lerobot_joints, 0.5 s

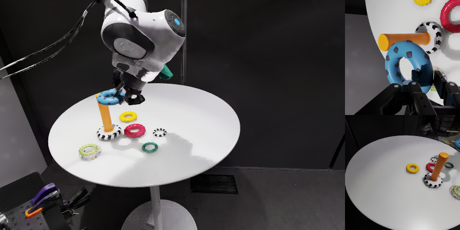R joints 13 2 -22 -128 45 107 138, 482 93 225, -11 68 -72, 16 -70 -69, 28. Camera 170 -488 518, 60 62 -50, 71 -70 -1
{"j1.pos": 13.4, "j2.pos": 2.4, "j3.pos": -21.7, "j4.pos": -127.7, "j5.pos": 45.0, "j6.pos": 107.2, "j7.pos": 137.9, "grip.pos": 32}

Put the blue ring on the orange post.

{"j1.pos": 17.3, "j2.pos": 1.3, "j3.pos": -17.7, "j4.pos": -127.0, "j5.pos": 46.1, "j6.pos": 109.6, "j7.pos": 145.9, "grip.pos": 0}
